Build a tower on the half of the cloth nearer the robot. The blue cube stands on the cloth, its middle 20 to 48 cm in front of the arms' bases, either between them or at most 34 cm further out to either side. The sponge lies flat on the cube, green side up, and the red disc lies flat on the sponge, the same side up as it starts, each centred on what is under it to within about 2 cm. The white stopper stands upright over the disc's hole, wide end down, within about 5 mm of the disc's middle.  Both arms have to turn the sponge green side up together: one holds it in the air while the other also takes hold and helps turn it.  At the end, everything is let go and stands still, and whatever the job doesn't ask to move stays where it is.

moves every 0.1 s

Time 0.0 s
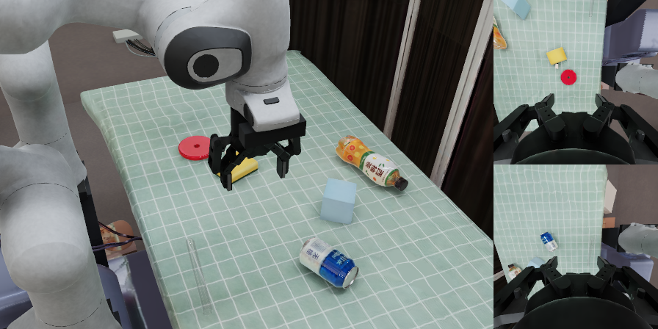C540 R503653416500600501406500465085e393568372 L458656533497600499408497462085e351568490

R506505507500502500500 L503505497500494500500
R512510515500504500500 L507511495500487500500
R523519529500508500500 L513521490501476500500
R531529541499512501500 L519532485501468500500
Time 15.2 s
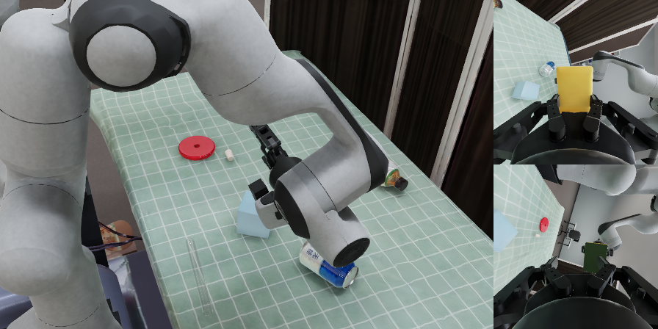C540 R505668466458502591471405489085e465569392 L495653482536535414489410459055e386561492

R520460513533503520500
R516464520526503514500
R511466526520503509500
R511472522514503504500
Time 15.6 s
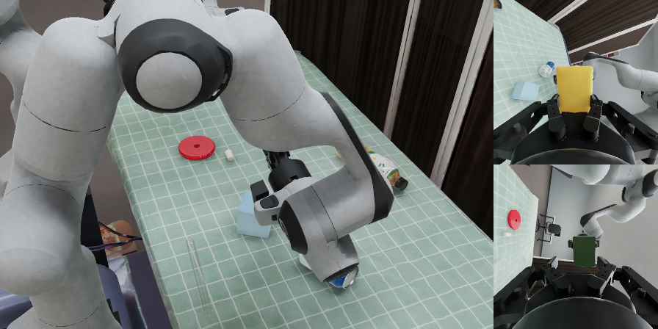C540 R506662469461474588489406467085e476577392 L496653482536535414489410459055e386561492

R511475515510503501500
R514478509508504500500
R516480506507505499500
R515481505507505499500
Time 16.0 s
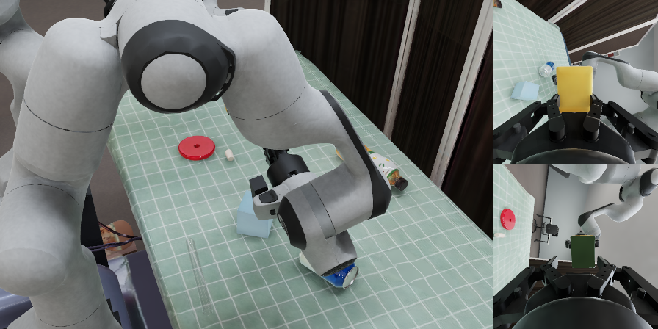C540 R506660472461470587491407464085e477577393 L496653482536535413489409459055e386561493

R515481505507505499500
R511485504506504499500
R507490503504502499500
R503495501502501499500
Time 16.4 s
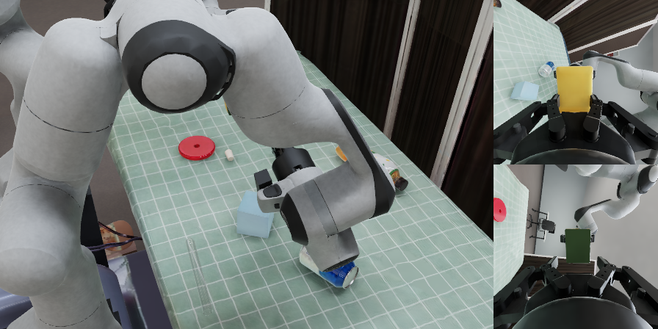C540 R509656474464466587490409460085e477577393 L496653482536534413489409460055e387560493

R501498499
hold
hold
hold
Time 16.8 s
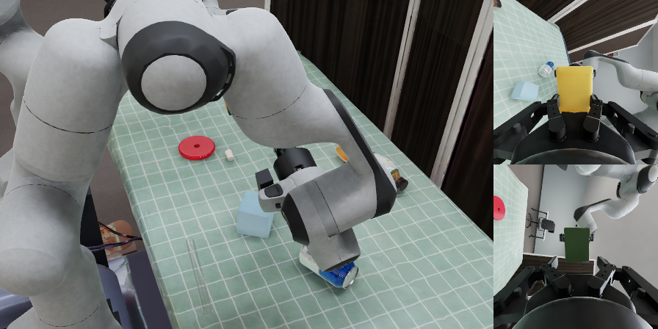C540 R509656473464466587490409460085e477577393 L496653482536534413489409460055e387560493

R498501500
R498501501
R498501500
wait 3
R494498509
R490494518
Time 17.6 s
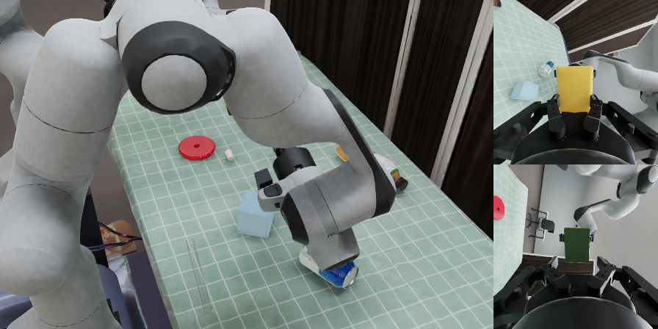C540 R509655474464465586490409459085e476577393 L496653482536534413489409460055e387560493

R486490528
R482488535
R483490531
R486492525497501498500
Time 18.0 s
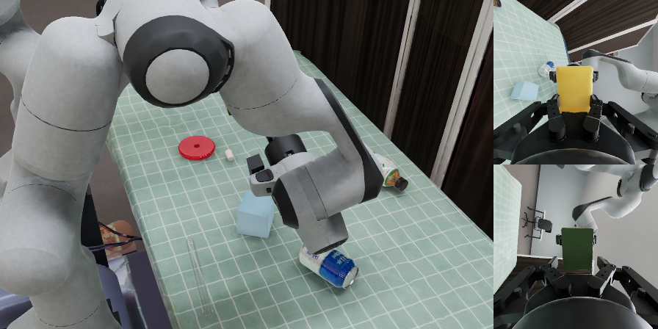C540 R505653482464463585491410457085e475576395 L496653482536534413489409460055e387560493

R490493518497501498500
R493495514497501499500
R496497509497501499500
R497499507496501499500
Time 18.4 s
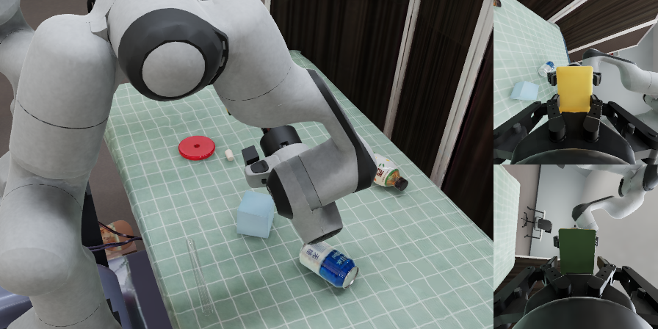C540 R503651485463463585490410457085e473575396 L496653482536534413489409460055e387560493

R498500505496501499500
R499500505496501499500
R498499505497501499460
R498499505497501499460
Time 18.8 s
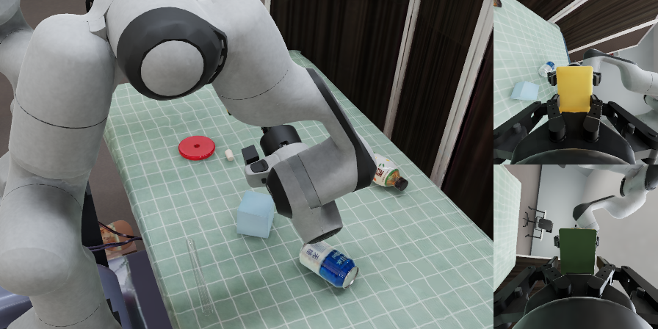C540 R503651486464464586489410458075e473574396 L496653482536534413489409460055e387560493

R498499504497501500460
R498499502498500500472
R498499501499500500485
R498499501499499500485
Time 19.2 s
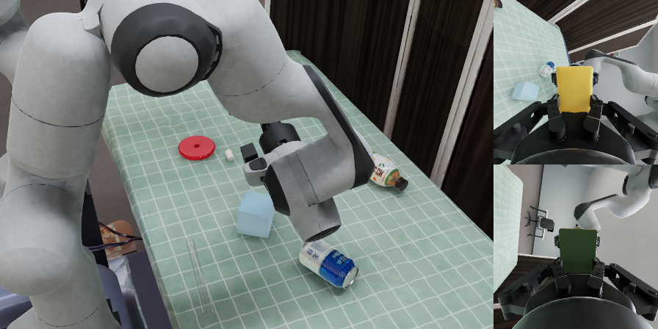C540 R503651486465465587488410459055e471573396 L496653482536534413489409459055e387560493

R498500501496499499485 L499500499496500498490
R498500502492499497490 L499500499492500497490
R498501502485499494490 L499500499485500494490
R498503502479499491490 L499502498479501491490
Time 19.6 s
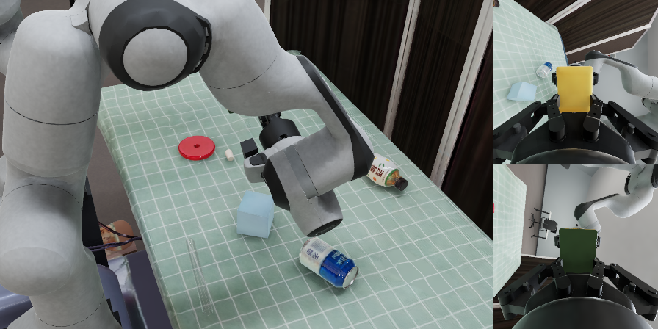C540 R503650487464471589487407465055e466571396 L496652482538529412488407465055e389561495

R498505501473500488490 L500504497473501487490
R498507500468499486490 L500505496469502485490
R498508499467499485490 L500506494467502485490
R499509498467499486490 L501506494468501485490
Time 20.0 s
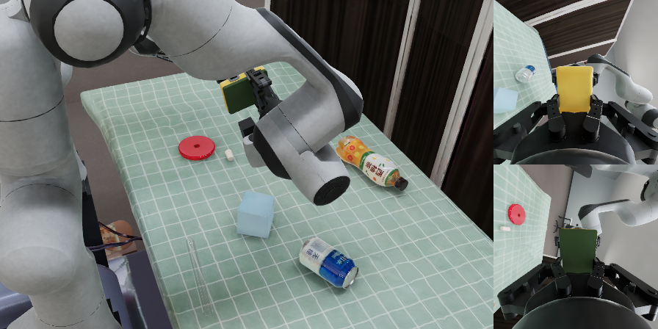C540 R502650488463501593477403492055e450564394 L495652483539499408478403491055e399562508

R501508498471499487490 L502506495471501486490
R502508498475499489490 L503506495475501487490
R502508499481498491490 L504506496481500490490
R502508500485497493490 L504506497485500492490
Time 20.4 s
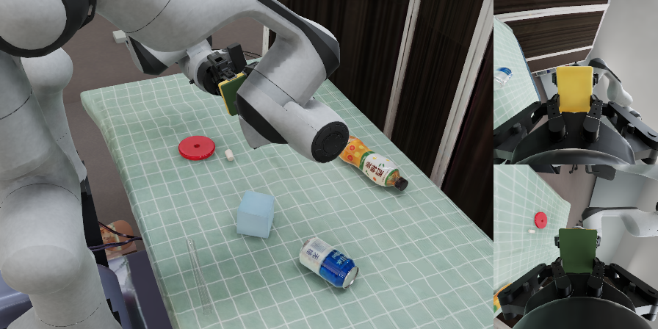C540 R502650487466527590467407515055e437561392 L495652482537474411468406515055e410567522

R501507500490497495490 L503506498490499494530
R501506501494496497490 L502505498494499496530
R500506501496496498490 L502505498497499497530
R501506499497496499490 L502503499498499496519
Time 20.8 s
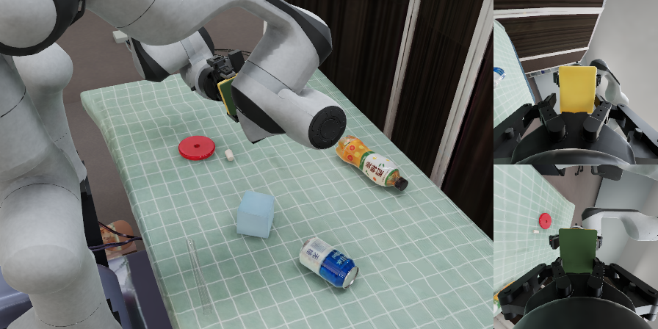C540 R501650488466532589464408519055e434560392 L495652481536468412467408520081e414570526

R503507498497497499490 L502503501498498496507
R504507497497497499490 L502503501498498496500
R504506497497497500490 L502503501498499497500
R505504498 L502502502498499498500
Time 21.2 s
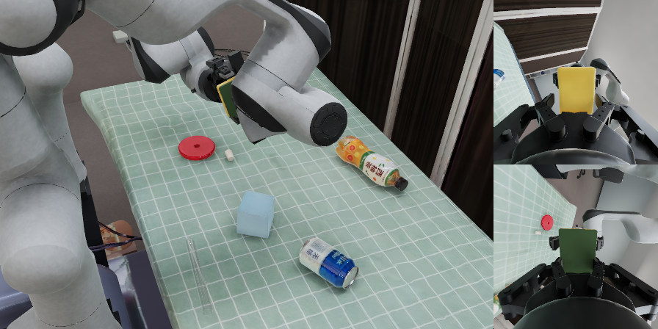C540 R501651487465534587463409520055e434560392 L495653481536468412465408519085e414570527

R505503500 L502501502
R505503500 L501500502
R503504501
R501503500
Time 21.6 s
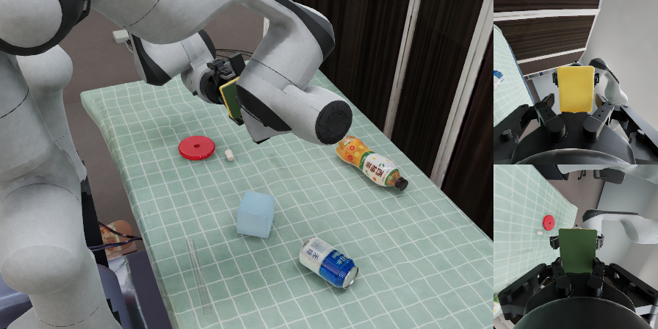C540 R502652487464535587463409522055e436561392 L496653481536465413463409521085e416572529

hold
hold
R498497500
R498497499
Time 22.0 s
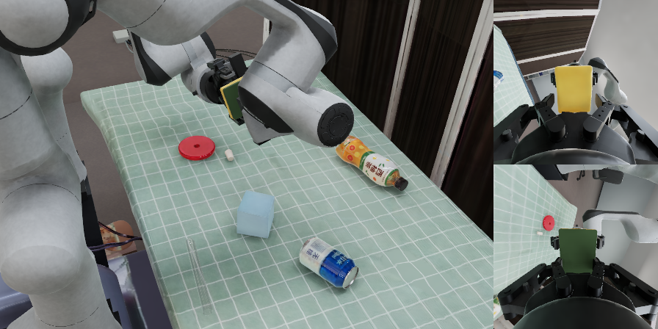C540 R503653488464535587464409521055e437561393 L496653481536465413463409521085e416572529

R498497499
R499498499
R499499499
hold
hold
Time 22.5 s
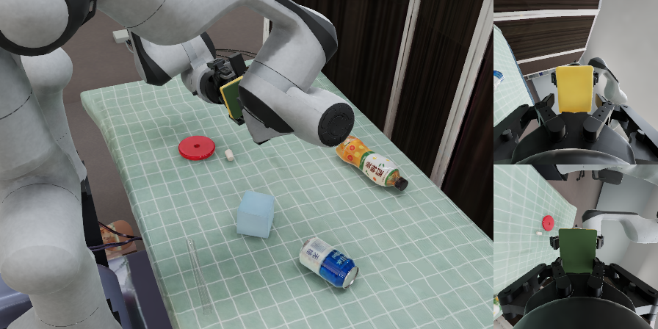C540 R503652488463534587464409521055e437561392 L496653481536465413463409521085e416572529

hold
R503495490 L495503510
R506492481 L491507520
R510497472495499494490 L482518535507500500500
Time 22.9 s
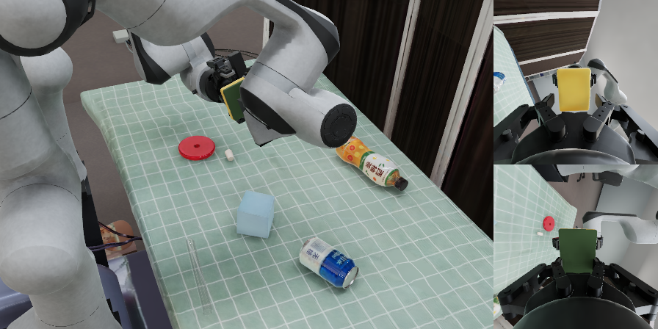C540 R503652485463535586463409521055e437561392 L496654484537467413463409519085e415572529

R513504466491498488490 L474527546513500500500
R509517474484495480490 L471536549524499499500
R505529483479494475490 L471541546534498499500
R501537492476492472490 L471542540541500499500
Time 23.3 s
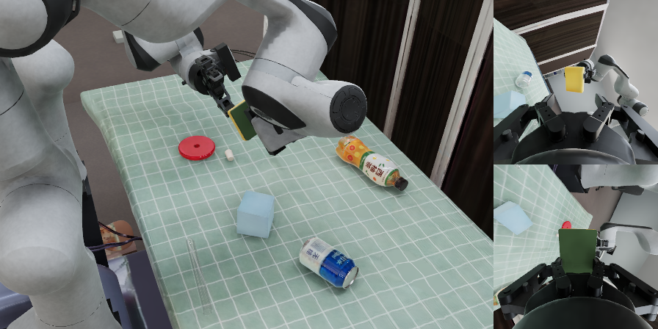C540 R507657476465551579449419530055e434560391 L489663497539481410463407503085e412571531

R497542497474490472490 L470541536545502499500
R494546498473487473490 L468540533546504499500
R494548496473487474490 L466541533546505499500
R496550494472487476490 L464543534545507499500
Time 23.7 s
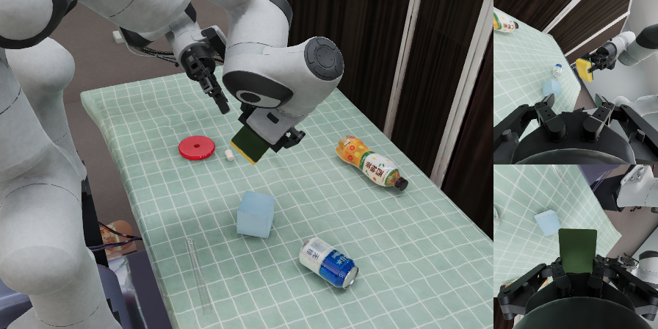C540 R506672474476582552421452539055e431560394 L482676510537527411461418459085e402564520

R497552494472486477490 L463544536545508500500
R498556495472486479490 L463545536544510501500
R499560497473485481490 L464546536544512502500
R499559500475486484490 L465545535543514503500
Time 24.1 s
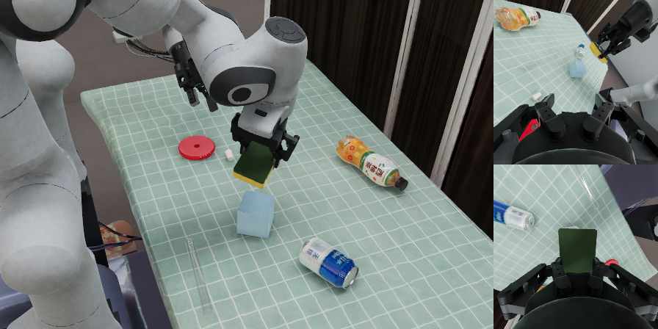C540 R506686469491598518407485534055e434561397 L474689522530563429457442430085e395561510

R499557503478487487490 L465545535543515504500
R499552506486492492490 L465544536542517505500
R499547510493496496490 L465543537542518507500
R500536512 L465542538541519508500
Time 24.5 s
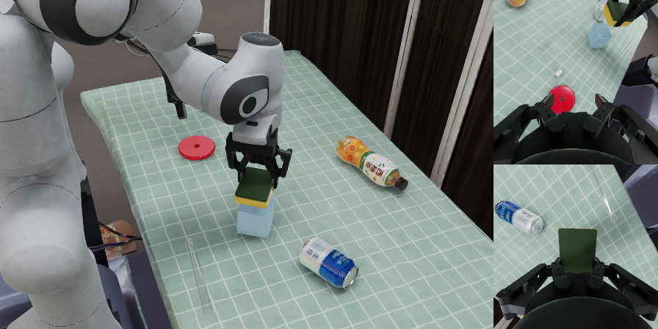C540 R505701467500600499403500524055e445563401 L465702534518590459448473419085e393561505

R501527512 L466541539540520510500
R502519511 L470544535535517511500
R502515510 L475548531531515511500
R502513510502502499490 L485549520519510507500
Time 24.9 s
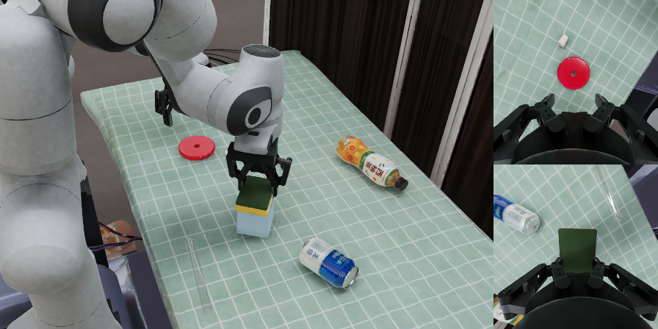C540 R506706468499600498403500523055e451565403 L456712545502600495435497424085e396561506

R501513510502502499490 L493550511510506504500e537516564
R500511510502502499490 L500541504503503501500
R500509510502503500490 L503530499
R500507510502503500490 L506519497497501499500
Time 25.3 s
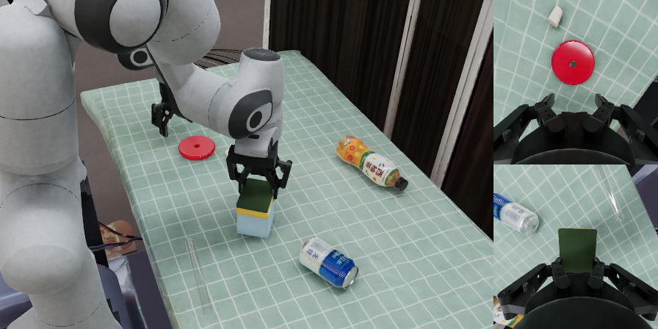C540 R506708468499600498403500523055e452566403 L452721547498600501433500426085e402564517

R500506510502503499490 L509510498
R500506510502503499490 L509505499
R500506510502503499490 L508504499
R499505509 L506505498
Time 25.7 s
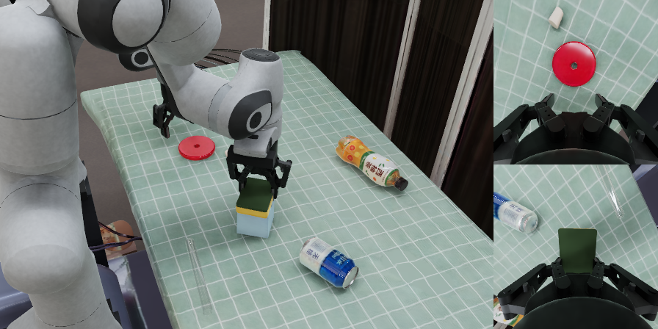C540 R506708469500600499403500524055e453566404 L454722547499600501432500427085e403564518

R499504506 L504506498
R501502503 L503505498
L502504499
hold
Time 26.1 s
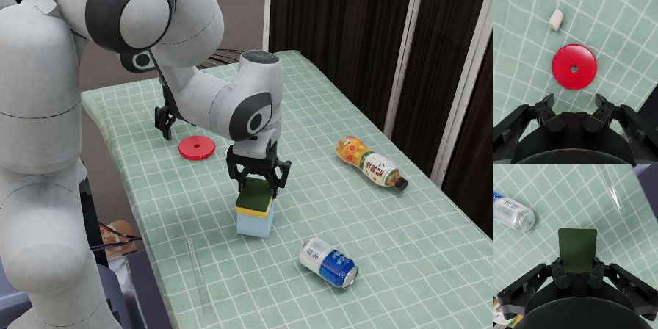C540 R506709470500600500403500525055e454567405 L455723546500600500432500427085e404565520

hold
L498498502
L498498502
L498498501
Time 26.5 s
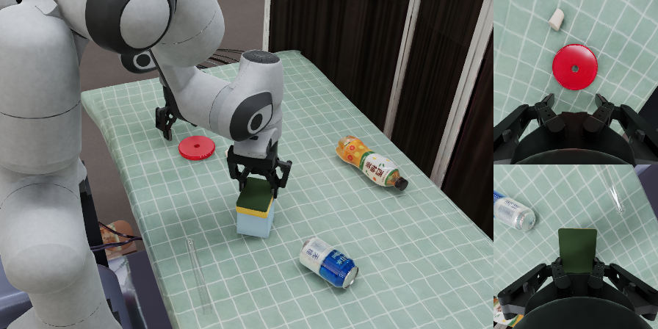C540 R506709470500600500403500525055e454567405 L455724547500600500432500426085e405565521

L498498500
L499498500
L499498500
L499498500
L499498500
R499499499500499500530 L499506500
R499499499500499500530 L499515500
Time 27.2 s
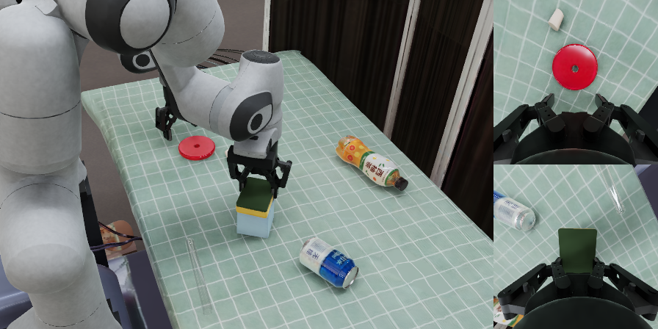C540 R506709470500600500403500525060e454567405 L455724547500600501431500427085e405565522

R499499499500499500530 L500519500
R499499499500499500519 L501522497
R499488499500499500507 L505520493
R499477499 L509517492
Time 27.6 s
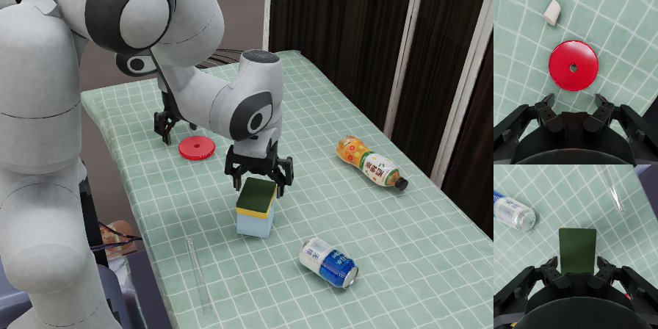C540 R506709471500600500403500525084e454567405 L454727546500600501432501427085e407567524

R505463488 L512512492
R511453477 L512509493
R522452457 L512507494
R530455442 L511506495
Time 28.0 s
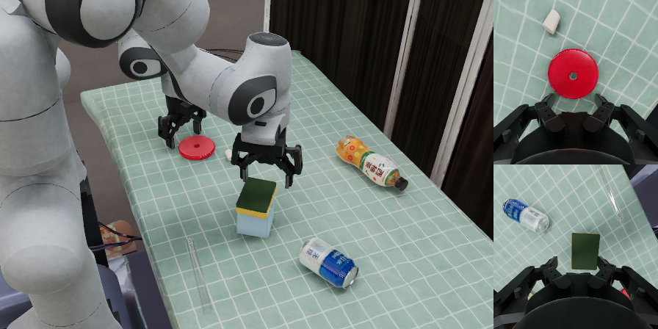C540 R512697465502600500403502523084e445563400 L457728544500600501432501427085e410568525

R534462432 L509506496
R534467428501502502500 L508506496
R530473434501502503500 L507507496
R525476442502501503500 L506507496
